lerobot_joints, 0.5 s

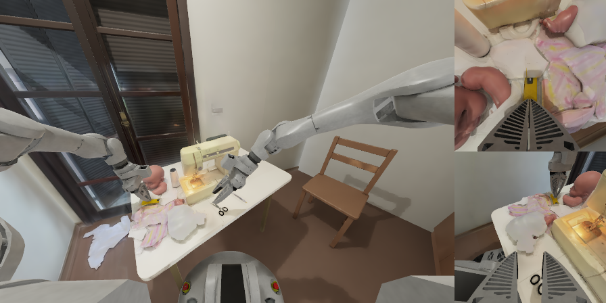R joints 45 -36 -134 -105 74 -9 33, 297 71 144, -8 64 -77, 99 12 0, 50. L joints -37 54 152 -58 -49 -8 -59, 385 458 28, 4 -21 -98, -98 -20 0, 0. Base. Camera -125 24 593, 89 -1 -46, -1 -100 0
{"right_j1.pos": 44.8, "right_j2.pos": -36.0, "right_j3.pos": -134.3, "right_j4.pos": -105.4, "right_j5.pos": 74.4, "right_j6.pos": -9.2, "right_j7.pos": 33.4, "right_grip.pos": 42, "left_j1.pos": -37.5, "left_j2.pos": 54.2, "left_j3.pos": 152.4, "left_j4.pos": -58.3, "left_j5.pos": -48.5, "left_j6.pos": -7.9, "left_j7.pos": -58.7, "left_grip.pos": 0, "forward.pos": 0.0, "left.pos": 0.0, "turn_left.pos": 0.0}

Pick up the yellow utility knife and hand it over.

{"right_j1.pos": 44.8, "right_j2.pos": -36.0, "right_j3.pos": -134.3, "right_j4.pos": -105.4, "right_j5.pos": 74.4, "right_j6.pos": -9.2, "right_j7.pos": 33.4, "right_grip.pos": 43, "left_j1.pos": -39.3, "left_j2.pos": 54.8, "left_j3.pos": 153.1, "left_j4.pos": -59.8, "left_j5.pos": -47.9, "left_j6.pos": -7.4, "left_j7.pos": -58.8, "left_grip.pos": 30, "forward.pos": 0.1, "left.pos": -0.2, "turn_left.pos": 0.0}
